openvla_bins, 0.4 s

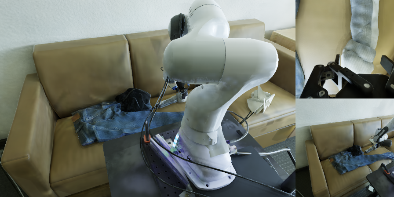R 236 -24 1339, 13 72 68, -36 -61 71, 89. Camera 918, 0 -76 -65

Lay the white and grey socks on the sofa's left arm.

130 136 136 128 128 128 254
